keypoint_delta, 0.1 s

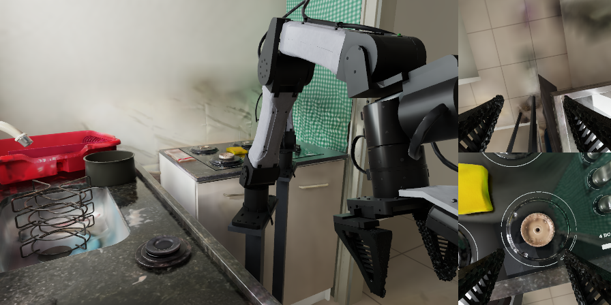R 216 289 1451, -10 92 38, 97 1 22, 88. L 202 212 298, 9 95 -31, -96 0 -29, 94. Camera 348, 0 23 97, 100 0 0

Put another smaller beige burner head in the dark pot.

R501494506496499503504499506 L500500500496499499504500501
